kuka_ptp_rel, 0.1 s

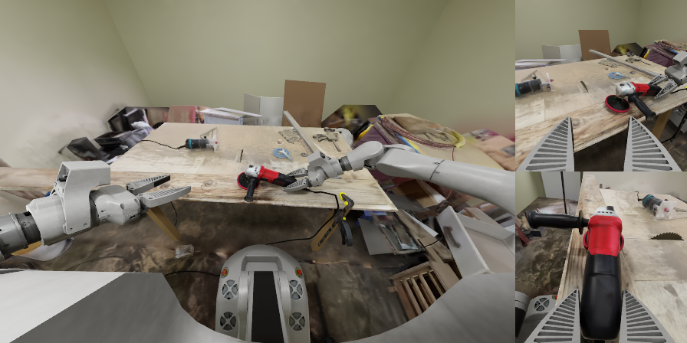R joints -29 -73 -61 -102 40 -5 48, 360 -104 57, 18 77 -61, 98 -15 10, 63. L joints 138 18 -69 -160 -54 37 -37, 192 275 231, 78 -44 -45, -49 -87 0, 84. Base. Camera -103 27 552, 74 0 -67, 0 -100 0

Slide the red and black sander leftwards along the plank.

R: PTP_REL {A1 0.80, A2 -0.53, A3 0.00, A4 -2.91, A5 -0.87, A6 -3.35, A7 -0.67}
R: GRIP(22.2)
L: GRIP(83.8)
